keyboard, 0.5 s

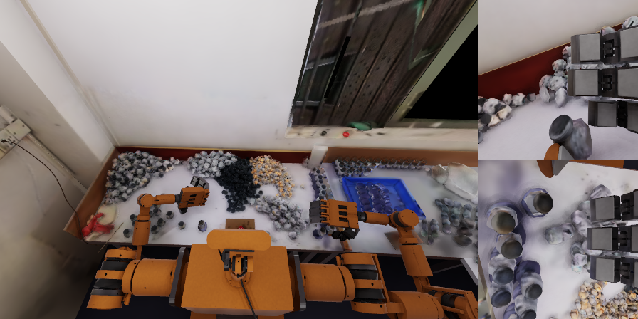R 445 997 394, 18 98 4, 47 -5 -88, 55, tips -132 -50 134, -156 -113 132, -132 -140 130, -109 -166 117. L -304 1062 665, -59 23 77, 72 -27 64, 25, tips -136 60 127, -140 110 119, -94 117 120, -71 141 109. Camera 1133, 0 76 65, 100 -1 0

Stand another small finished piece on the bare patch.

R> x1 L> d15 f29 s4 i4 e1 j1 x1
